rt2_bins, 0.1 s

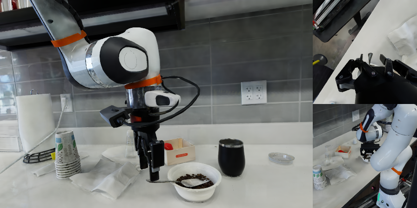R 332 -93 108, -1 1 -100, 61 80 0, 63. Camera -16 -311 322, 88 46 -10, 46 -89 -7

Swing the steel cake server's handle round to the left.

0 127 129 142 128 128 128 0
